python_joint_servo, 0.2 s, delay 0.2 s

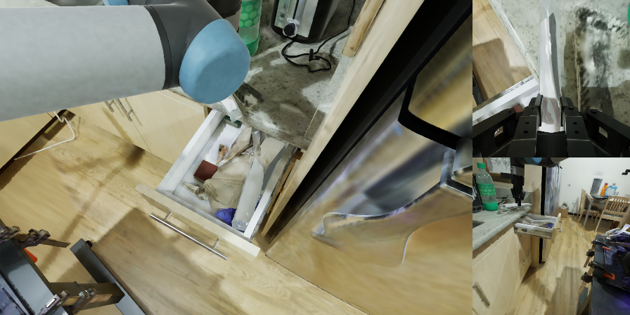R joints -198 -53 71 -107 -83 -90, 741 -65 204, 1 12 -99, 95 -31 -2, 18. Camera 457 -361 640, 34 29 -89, 64 -77 0
arm.servo_j([-3.449, -0.918, 1.231, -1.860, -1.455, -1.564])
arm.gripper.move(0.018)

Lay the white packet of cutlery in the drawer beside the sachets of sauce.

arm.servo_j([-3.518, -1.055, 1.433, -1.861, -1.479, -1.210])
arm.gripper.move(0.000)
